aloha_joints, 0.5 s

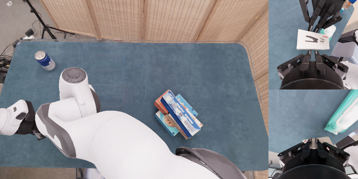R joints 35 33 17 -106 20 141 41, 382 291 107, -22 30 -93, -79 -61 -1, 14. L joints -46 -45 93 -157 29 134 9, 310 360 107, 3 -50 -86, -64 -67 37, 14. Camera 262 -13 864, 35 5 -94, 13 -99 0
[-0.810, -0.779, 1.627, -2.745, 0.514, 2.346, 0.155, 0.17, 0.603, 0.577, 0.298, -1.858, 0.341, 2.466, 0.710, 0.16]

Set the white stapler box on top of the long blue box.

[-0.855, -0.801, 1.445, -2.833, 0.423, 2.411, -0.033, 0.17, 0.473, 0.405, 0.323, -2.026, 0.408, 2.408, 0.588, 0.17]
